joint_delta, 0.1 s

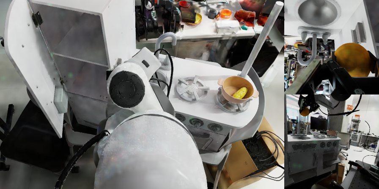R joints 45 9 -44 -132 -28 186 35, 682 65 474, 74 1 -67, 2 100 3, 53. Camera 156 39 1047, 60 -1 -80, -2 -100 0

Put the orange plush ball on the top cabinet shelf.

R679635380580529545586460
